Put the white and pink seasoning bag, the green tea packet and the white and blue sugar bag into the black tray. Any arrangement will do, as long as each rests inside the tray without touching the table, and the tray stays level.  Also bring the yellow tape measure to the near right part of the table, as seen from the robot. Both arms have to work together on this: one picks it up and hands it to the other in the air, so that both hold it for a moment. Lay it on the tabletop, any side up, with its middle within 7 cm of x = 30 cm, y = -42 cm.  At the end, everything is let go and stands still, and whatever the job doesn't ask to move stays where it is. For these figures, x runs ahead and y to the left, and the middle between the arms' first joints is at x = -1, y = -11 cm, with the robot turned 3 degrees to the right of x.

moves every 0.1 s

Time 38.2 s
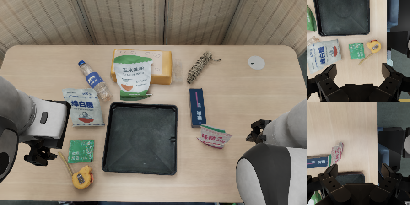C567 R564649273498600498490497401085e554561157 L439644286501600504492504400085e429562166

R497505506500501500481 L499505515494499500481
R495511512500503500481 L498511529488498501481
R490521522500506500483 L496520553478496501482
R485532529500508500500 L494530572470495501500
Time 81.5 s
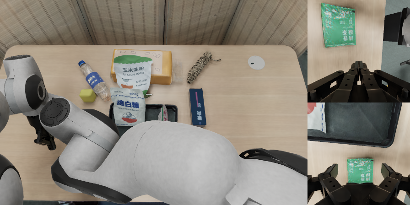C567 R445698294497600501503501400084e532574240 L410701293503582443502443418002e436567246

R499500498
R500499498
hold
hold
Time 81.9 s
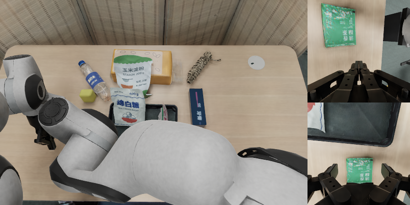C567 R445698294498600500503500400084e532575240 L410701293504582443502443418002e436567246

hold
hold
hold
R501512500500500500460 L502512499
R500525500500500500460 L503524499
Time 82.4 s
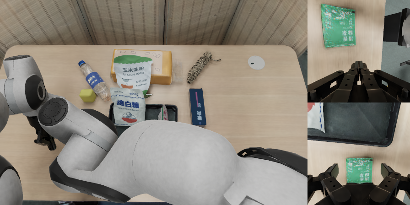C567 R445699293498600499503499400075e532575241 L410701293504582443502443418002e436567246

R501538500500500500460 L505535500
R501547501501500500460 L505543501
R501545502501501501468 L503542502
R501539502501501501482 L500538503498501502499
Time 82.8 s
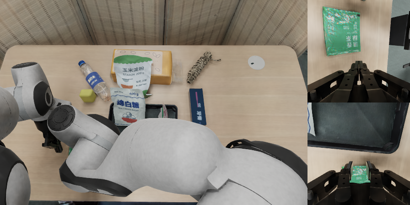C567 R446711293499600498503498400025e530580245 L413709292505583444502444417002e437569249

R499528504502500501494 L499531504498501502499
R498519505 L498526506
R496512506503500501500 L498521507
R496508505503500502500 L497518508
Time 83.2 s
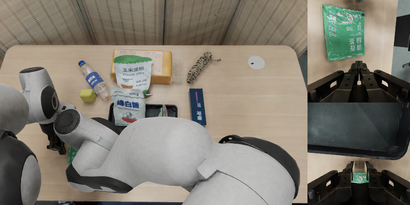C567 R447717292500600498503498400022e528583247 L415714291504582443502443418002e438571252

R496507505503501502500 L496516508
R497507505 L496516508
R498506505 L495515508
R498505504 L495514508
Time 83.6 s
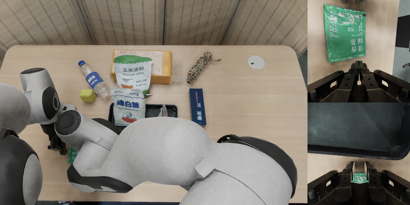C567 R447718293499600498503498400022e528584248 L415715291504582443502443418002e438572253

R498504504 L495514508
R497503504 L495513508
R497502505 L496512507
R498502505 L497510504
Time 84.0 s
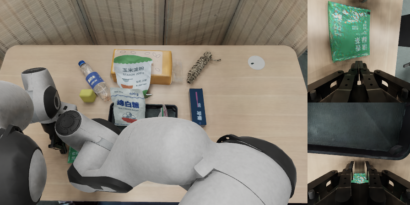C567 R446719293499600499503499400022e527584248 L414717292504582443502443418002e438574255

R498502504 L498506502
R499502502 L499502501
hold
L500498500
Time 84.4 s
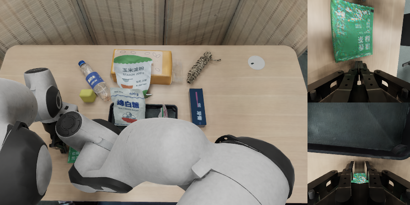C567 R446719294498600500503500400022e527584248 L414719293503582442502442418002e439575257

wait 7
L502498500
R500501500 L504498500
L507498500
R500502500 L509498500
R499502500 L511498500
R497502500 L513498500
R495502499 L515498500
R493502499 L516498499
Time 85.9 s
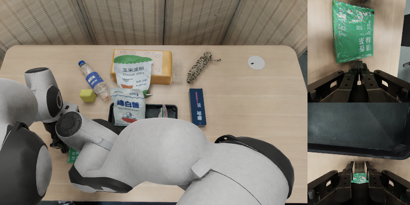C567 R446719294498600500503500400022e527584248 L414719293503582443502443418002e439575257

R492502499 L517498498
R492502500 L517498497
R495502500 L515498496
R495502500 L515498496
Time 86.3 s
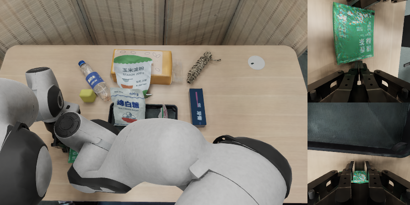C567 R445719294498600501503501400022e526584248 L415719294503582443501443418002e439575256

R495492500 L515489496
R495483500 L515479496
R495471500 L515468496
R494460499 L515457495
R495454496 L515451492
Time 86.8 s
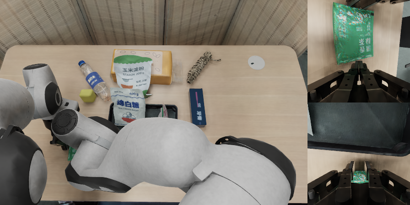C567 R446715296499600502502502400022e527583246 L416714296504583445501445417002e438573254

R496452493 L516450489497500501499
R497458491497499502500 L517456487497500501499
R497465489497499502500 L517464486497500502499
R501480487496498503500 L518479484496500502499
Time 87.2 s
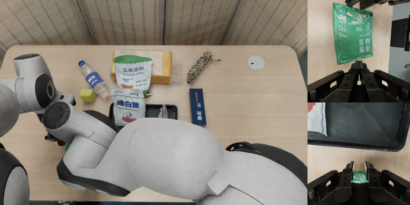C567 R446705297501600503501503400022e529578243 L417703297505584446501446416002e437568248

R504492486496498503500 L519492483496500502499
R502497485496498503500 L518497482495501502499
R500497486496498503500 L516498483496500502499
R498495488497498504500 L513497485496500502499
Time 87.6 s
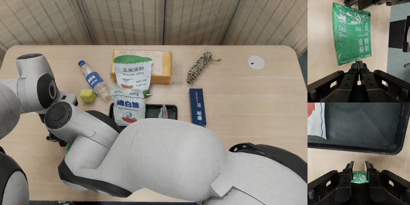C567 R448705296502600502502502400022e530578243 L418703296505584445500445416002e437567247

R496493489497498504500 L512496486496500502499
R496493489497498504500 L511496487497500502499
R496493489497498504500 L511496487497500502499
R495492490498499504500 L510496488497500502499
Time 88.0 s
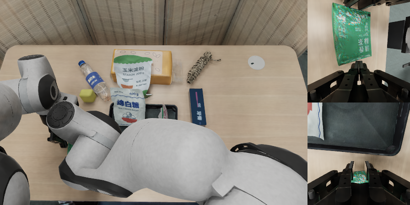C567 R449706295501600500503500400022e530577243 L419703295504583444501444417002e437567247

R494491493499499503500 L509495491
R492491495499500503500 L507495493
R491491495499500503500 L506495494
R491491496499500503500 L506495494
R491491496500500503500 L506495494
R491491496500500503500 L506495494
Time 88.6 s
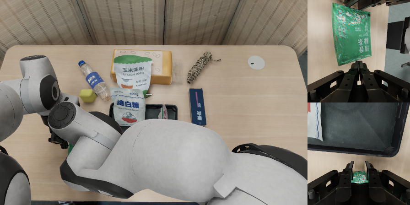C567 R449706295501600500503500400022e531577242 L420703294504582443501443418002e438567246

R491491496500500503500 L506495494
R491491496 L506496495
R491492497 L506496495
R491493497 L506496495
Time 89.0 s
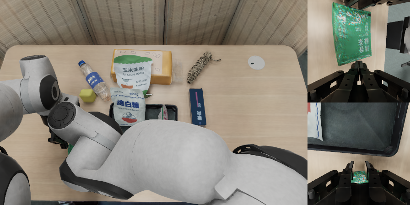C567 R449705295501600500503500400022e531576242 L420703294504582443501443418002e438567246

R491493497 L507496495
R492493497 L507496495
R492493497 L506496495
R492493497 L506496495
R492494497 L507496495
R492494497 L506496495
R492494497 L506496495
R492494497 L507496495
R492494497 L507496495
R491494497 L508496495
R489494497 L509496495
R500493496 L519496495
R511493495500501503500 L530495494
R524492494500502503500 L543495494499502501499
R534491493500502502500 L553494493
R539490492500502502500 L558494492500502500499
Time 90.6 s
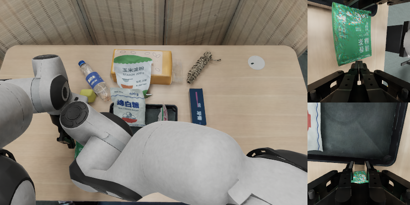C567 R457705294500600499501499400022e535573240 L428703294500582443500443418002e440567246

R540490491500502502500 L559494491500502499499
R539490491501502502500 L558494491
R538490491501502502500 L558494491500500497499
R538490492501503502500 L557494491499500497499
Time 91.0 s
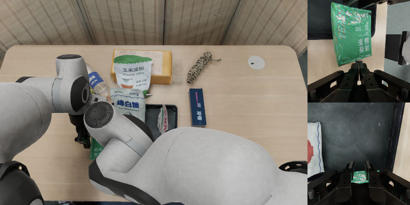C567 R472705293500600499499499400022e540568235 L442702294498582443498443418002e444566244

R537491492501503502500 L557494492499500498499
R537491493501503502500 L557494493499500498499
R538491494502503502500 L557494494499501498499
R537492495502503502500 L557496495
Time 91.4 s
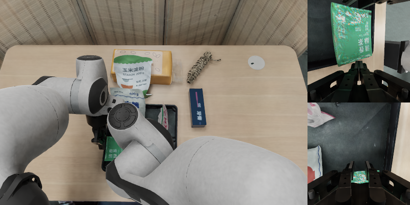C567 R484704291500600498496498400022e544564230 L454702293497582444496443418002e447566243

R537494495502503502500 L556497495499501498499
R526504496502502502500 L546508496
R517514498 L536519497
R504523499 L524529498498499498499
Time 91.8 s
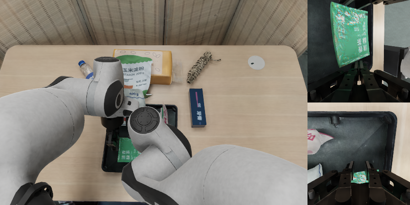C567 R496705290499600499494499400022e547562225 L466702291496583444493444417002e449566242

R497529501 L517537501498498498499
R492530503 L512538503
R490530504 L510535504
R489527504 L510529505
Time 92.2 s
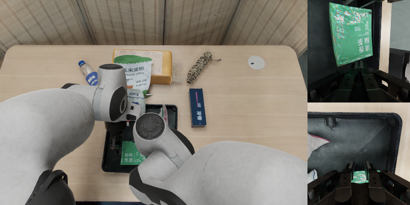C567 R497712289498600500495500400022e547564230 L468711290496582443495443418002e452570246

R489523505 L510524506
R489517506 L510518508
R489512507 L510513508
R489509508 L510510509
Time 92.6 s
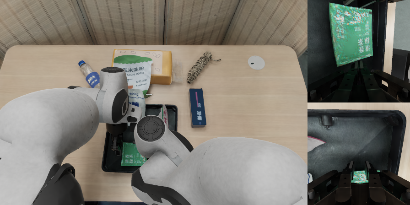C567 R497715288498600500495499400022e546566233 L468714290496582443495442418002e454572248

R490507507 L510508508
R494507505 L505508507
R499508502 L500508504
R503508499 L497509503
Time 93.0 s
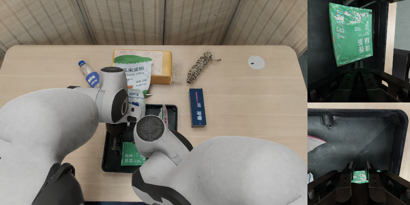C567 R497716289498600500495500400022e546566233 L468714290496582443495443418002e453572249

R507508498 L494509501
R508508497 L494509501
R510508495 L494509501
R510505495 L495505502
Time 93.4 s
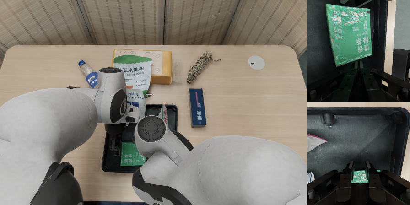C567 R497716289496600501494501400022e546566233 L467714289497582442495442418002e453572249

R511503494 L495502503
R511503494 L496502503
R511503494 L496502503
R511503494 L496502503
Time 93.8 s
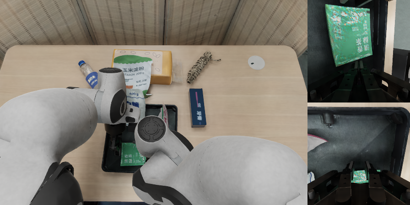C567 R497716289496600501494501400022e546566233 L467714289497582442495442419002e453572249

R511503494 L496502503
R510503494 L495502503
R508502495 L495502503
R506500497 L497502502
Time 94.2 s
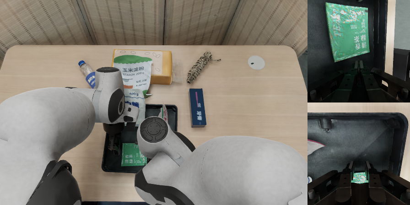C567 R499717288497600500494500400022e547566234 L466714290498582442494443418002e452572249

R503499499 L498502501
R501498500
R500498500
R500498500
hold
R501498500
R501498500
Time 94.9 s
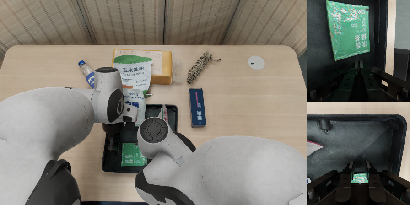C567 R499717288498600500494500400022e547566234 L465715290499582443494443418002e452572249

R501498501
R501498501
hold
hold
